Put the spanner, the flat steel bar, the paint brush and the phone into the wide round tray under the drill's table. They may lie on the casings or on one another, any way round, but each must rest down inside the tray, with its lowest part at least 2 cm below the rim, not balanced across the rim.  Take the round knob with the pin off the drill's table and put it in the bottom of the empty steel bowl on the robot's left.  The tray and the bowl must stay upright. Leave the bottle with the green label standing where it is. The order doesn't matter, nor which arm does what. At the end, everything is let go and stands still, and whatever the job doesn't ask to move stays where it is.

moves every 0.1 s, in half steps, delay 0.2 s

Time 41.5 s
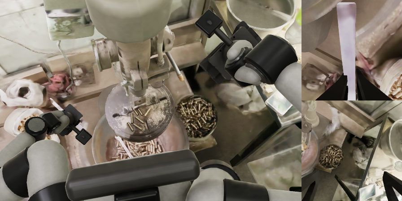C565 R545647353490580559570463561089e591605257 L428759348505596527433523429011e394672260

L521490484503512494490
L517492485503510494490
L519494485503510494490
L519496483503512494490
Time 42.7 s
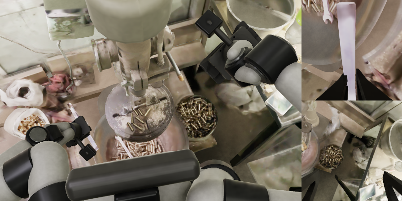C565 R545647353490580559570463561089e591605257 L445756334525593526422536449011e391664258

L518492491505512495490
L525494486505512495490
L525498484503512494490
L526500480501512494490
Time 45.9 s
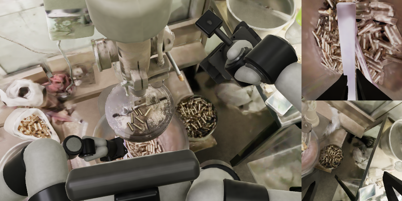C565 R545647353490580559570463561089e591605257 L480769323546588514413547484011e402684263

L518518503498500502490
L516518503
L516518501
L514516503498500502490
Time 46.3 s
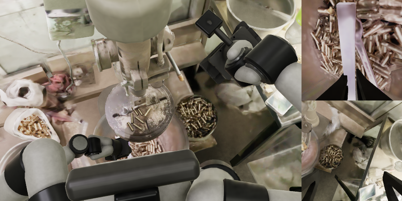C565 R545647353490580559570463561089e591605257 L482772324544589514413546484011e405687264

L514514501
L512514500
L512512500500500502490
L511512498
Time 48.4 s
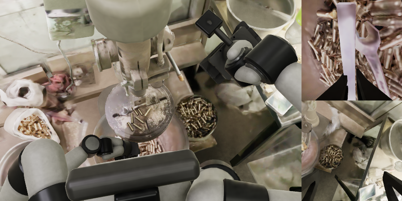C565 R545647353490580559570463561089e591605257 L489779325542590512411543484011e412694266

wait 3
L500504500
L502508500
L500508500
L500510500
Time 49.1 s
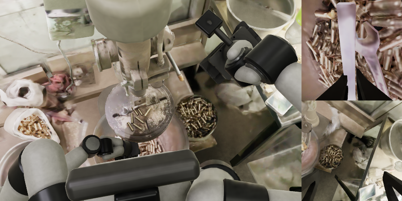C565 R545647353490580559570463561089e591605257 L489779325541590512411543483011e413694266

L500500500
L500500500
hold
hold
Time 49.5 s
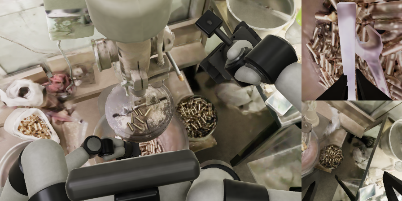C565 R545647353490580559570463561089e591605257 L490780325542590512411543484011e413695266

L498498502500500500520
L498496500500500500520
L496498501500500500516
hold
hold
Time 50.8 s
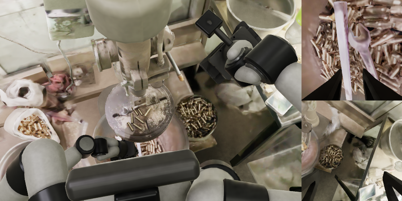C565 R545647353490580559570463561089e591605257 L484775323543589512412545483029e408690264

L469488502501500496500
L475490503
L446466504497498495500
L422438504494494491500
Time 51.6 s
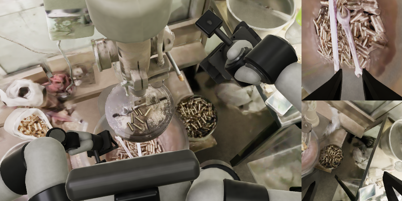C565 R545647353490580559570463561089e591605257 L465757325552585509420552471025e395670264

L455416524476478489500
L463424524474478489500
L471432525474476487500
L473438525474476487500
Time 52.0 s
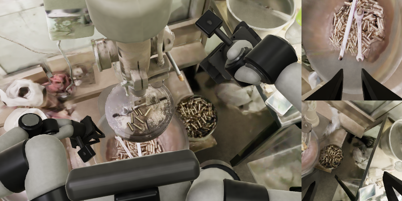C565 R545647353490580559570463561089e591605257 L458739329561579502433554449025e390656266

L480442521474476487500
L484442521474476487500
L485442524472476487500
L483444525474474487500
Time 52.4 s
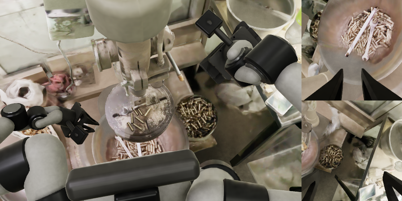C565 R545647353490580559570463561089e591605257 L456725334570571499449549429025e390649267

L487444526474474487500
L489444524472476487500
L495444528472476487500
L498444530474474487500
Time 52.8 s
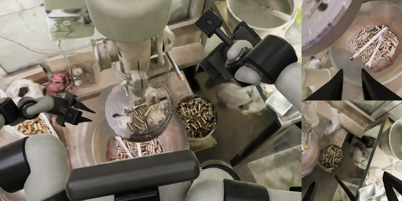C565 R545647353490580559570463561089e591605257 L455715338578563498466540415025e389644267

L510444532474474487500
L523442531474476485500
L546442535475478483500
L562448540475478483500
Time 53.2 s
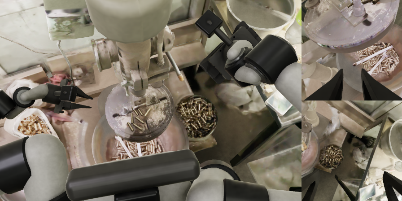C565 R545647353490580559570463561089e591605257 L456703345584554502487524404025e390639268

L558466529484488487500
L541484518495494493500
L528498511496494497500
L533496510495496495500
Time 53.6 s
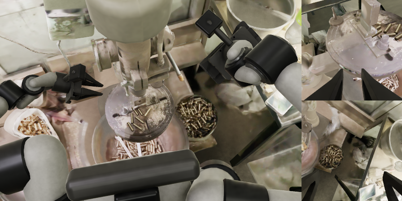C565 R545647353490580559570463561089e591605257 L465695352588547506501510401025e390640271

L534492512495496495500e502524513
L532494512496496497500
L532492514499496496500
L531500510495494495500
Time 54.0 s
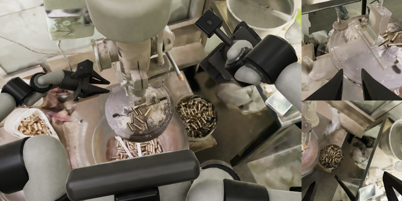C565 R545647353490580559570463561089e591605257 L471693354589546507504508400025e391643273

L521498506497496495500
L522498504
L527500509498500500500
L533500510496498497500
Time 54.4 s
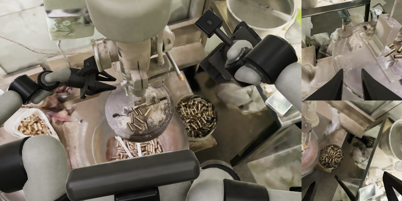C565 R545647353490580559570463561089e591605257 L475693356589544509507505400025e391646275

L533500510
L528502511498498500500
L530502512498498500500
L530500514498498498500
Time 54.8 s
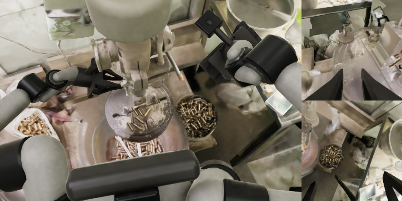C565 R545647353490580559570463561089e591605257 L481694357590543508508502400025e392649278

L528502511
L517504509
L514504511
L514504511
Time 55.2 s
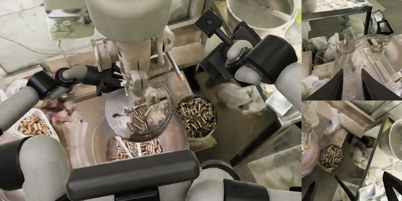C565 R545647353490580559570463561089e591605257 L487693358591541507507501400025e394653281

L519504510
L517504509498498502500
L515504509
L513502508
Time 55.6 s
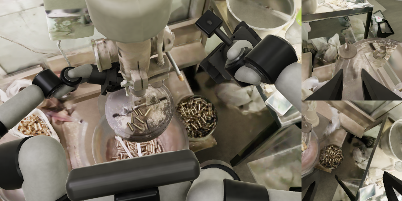C565 R545647353490580559570463561089e591605257 L490694359591541507508501400025e395654283

L511504508
L511506508
L509506508
L509504508
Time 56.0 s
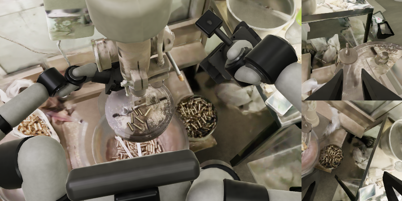C565 R545647353490580559570463561089e591605257 L494694360591541507508500400025e396656285

L506504509
L507504507
L507506507
L507506507
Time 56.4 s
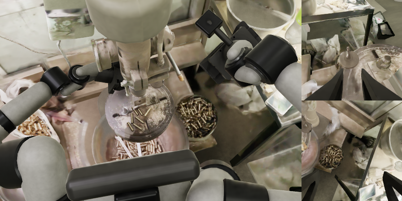C565 R545647353490580559570463561089e591605257 L496693360591541507508500400025e397657286

L507504507
L507504507
L507506507
L507506507
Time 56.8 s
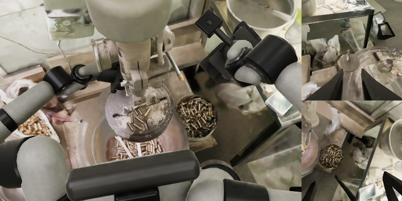C565 R545647353490580559570463561089e591605257 L497693361591541507508500400025e398657287

L505506507
L501504506
L499504506
L497506506
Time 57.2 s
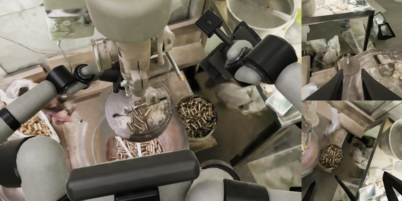C565 R545647353490580559570463561089e591605257 L499693361591541507508500400025e398658288

L497506506
L497506506
L499502504
hold
hold
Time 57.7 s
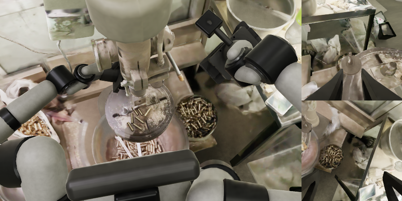C565 R545647353490580559570463561089e591605257 L499694361591542508508500400025e398658289

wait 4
L504502501
L508504501
L510504502
L508502501
L508502501
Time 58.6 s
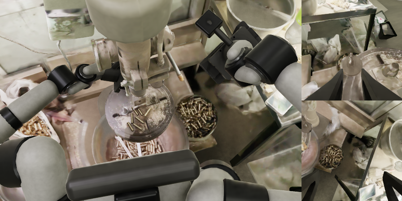C565 R545647353490580559570463561089e591605257 L500695362590542508509500400025e399659289

L510504502
L510504502
L508502501
L508502501
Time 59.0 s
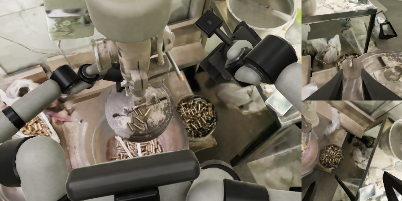C565 R545647353490580559570463561089e591605257 L501695362590542508509500400025e400660290

L510504502
L510504500
L508504499
L508504501
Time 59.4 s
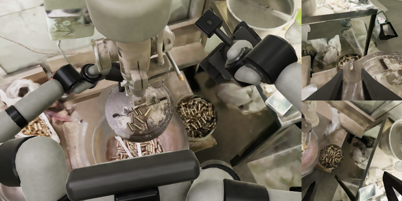C565 R545647353490580559570463561089e591605257 L503696363590542508509500400025e401661291

L510504502
L510504500
L509504498
L508506499
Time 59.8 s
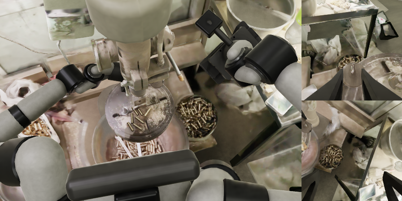C565 R545647353490580559570463561089e591605257 L505696363590542508509500400025e402662292

L510504500
L510504500
L508504499
L508506499
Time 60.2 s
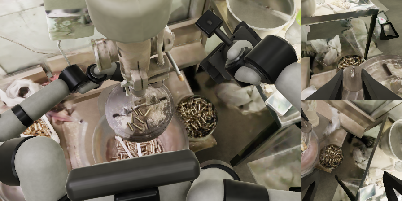C565 R545647353490580559570463561089e591605257 L507697363590542508509500400025e403663293

L508506499
L510504500
L508504501
L506502499498502498475
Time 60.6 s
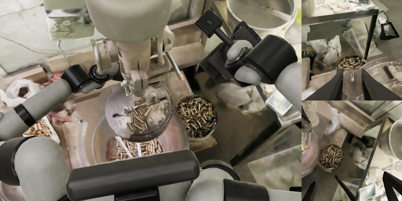C565 R545647353490580559570463561089e591605257 L508697364590542508509501400025e404664294

L502500498498500498475
L500500498500500500489
L500498498500502500492
L500498498498502500492
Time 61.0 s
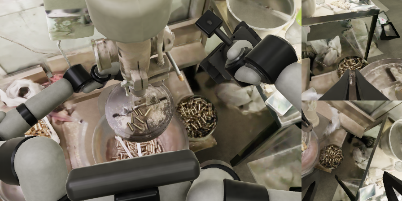C565 R545647353490580559570463561089e591605257 L509698364590542508509501400008e404664295

L500500498498500500492
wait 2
L500488500
L500478500
L500474498
L502470498
L487474502
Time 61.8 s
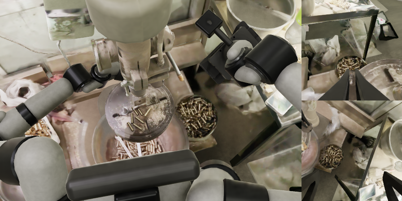C565 R545647353490580559570463561089e591605257 L509697363590543507509498400008e404664295

L475484502
L467488500
L470486496
L481484494
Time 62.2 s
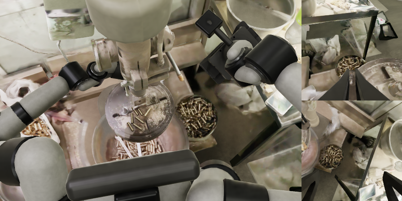C565 R545647353490580559570463561089e591605257 L505695363590543508510498400008e402661293

L479488494
L477488492
L473488493
L473490491
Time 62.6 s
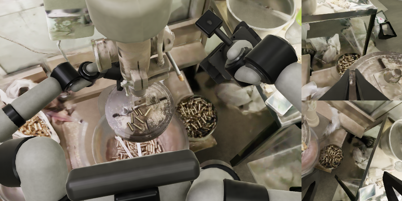C565 R545647353490580559570463561089e591605257 L500693363590543508509499400008e399658290

L474488489
L473488491
L473490491502500498492
L475492491
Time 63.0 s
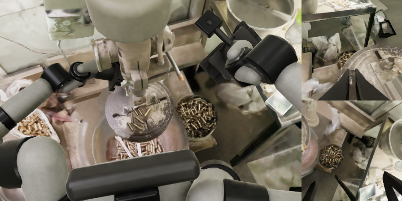C565 R545647353490580559570463561089e591605257 L495692362590544508509499400008e397655287

L474492489
L474492489
L474492489502500498492
L473492491
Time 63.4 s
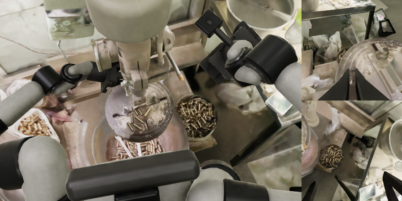C565 R545647353490580559570463561089e591605257 L489692360590544509510500400008e395652283

L474492489500500498492
L473494491
L474494489
L483492493
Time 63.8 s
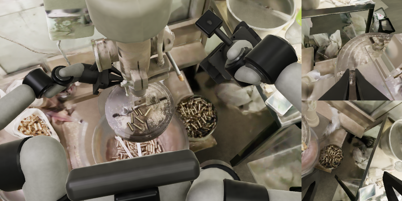C565 R545647353490580559570463561089e591605257 L482692358589544509510500401008e393649279

L483494493502500500492
L481492490
L474496487
L474496489500500500492
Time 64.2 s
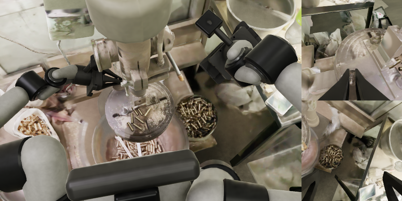C565 R545647353490580559570463561089e591605257 L478692357589544510511500401008e392646276

L474496489
L476494489
L474496489
L474498489500498500492
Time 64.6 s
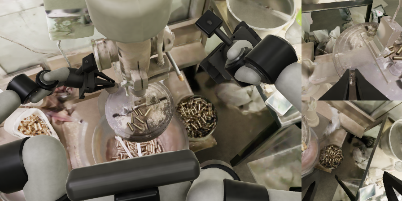C565 R545647353490580559570463561089e591605257 L472693355589545510511500401008e391642273

L481496494
L483498493
L481498490
L474502487500500500493
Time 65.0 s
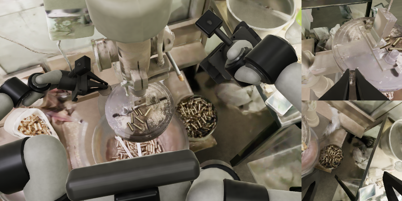C565 R545647353490580559570463561089e591605257 L468693353588546510512499401008e390639270

L474502489
L472504489500498502492
L472506489
L470506488
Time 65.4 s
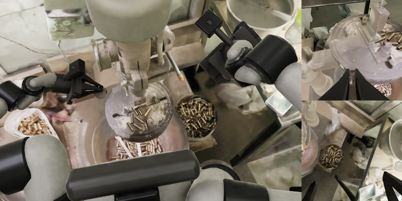C565 R545647353490580559570463561089e591605257 L463694351588546510512499401008e390637268

L472506489500500500493
L479504492
L481504490500498502493
L480508488
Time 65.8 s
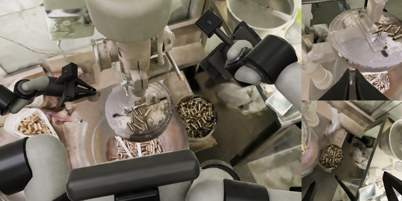C565 R545647353490580559570463561089e591605257 L458696349587548510512499401008e390634266

L474510485500498502493
L474512485
L472512487499498504492
L472512487
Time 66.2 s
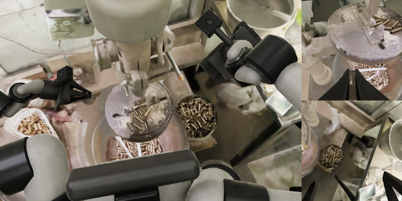C565 R545647353490580559570463561089e591605257 L454697347587549511514499401008e390632264

L472512485500498502493
L472514485
L482510488500498502493
L482508488499498504493
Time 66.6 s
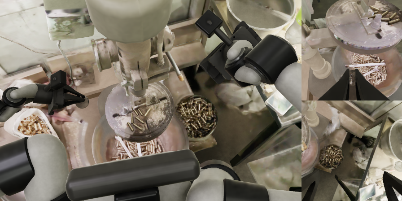C565 R545647353490580559570463561089e591605257 L450699345586550512515499401008e390630262

L480510486
L478512486499498504493
L474516485
L474516485499496504493
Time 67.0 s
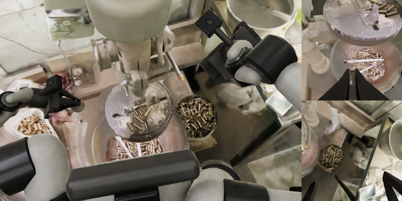C565 R545647353490580559570463561089e591605257 L446702342584552512516498401008e390628261

L474516485499496506493
L474514485
L474512487501496504493
L481510490
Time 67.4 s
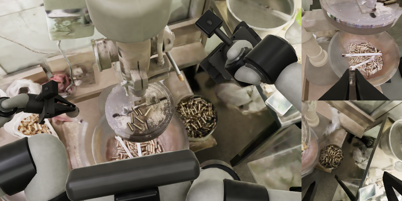C565 R545647353490580559570463561089e591605257 L441705339583555513518497402008e391627260

L483510491
L481510490501498504493
L474518485499496506493
L474516485499496506493
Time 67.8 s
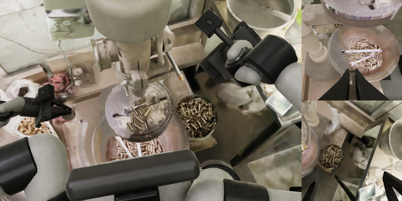C565 R545647353490580559570463561089e591605257 L438707337581557514519497402008e391626259

L476516485501496506493
L476514485501496506493
L474516487499496504493
L474516487499496504493
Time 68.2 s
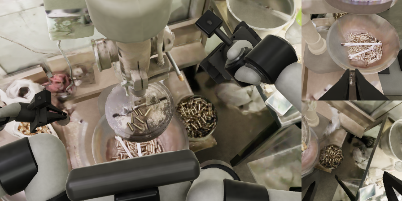C565 R545647353490580559570463561089e591605257 L434710334578560515522497402008e391624258

L483510491
L486510489501496504493
L482512488501496506493
L477516483499496506493
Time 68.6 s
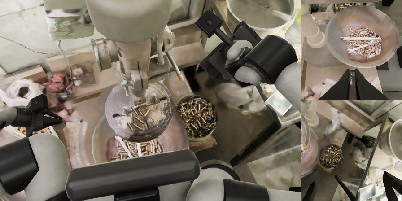C565 R545647353490580559570463561089e591605257 L430713332576562517524497403008e392623257

L476516485499496504493
L474518485499494506493
L476518485499496506493
L476516485499496506493
